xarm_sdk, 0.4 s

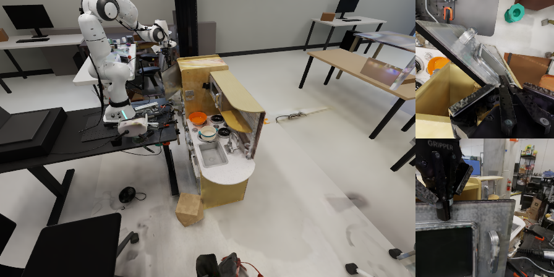R 379 323 415, 4 -1 -100, -20 98 -2, 0. Camera 339 -1246 999, 17 72 -67, 97 -23 0
arm.set_servo_cartesian([379.3, 323.2, 415.2, -179.0, 1.9, -168.4])
arm.set_gripper_position(0)

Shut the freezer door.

arm.set_servo_cartesian([412.7, 273.7, 418.7, -177.9, 11.2, -168.9])
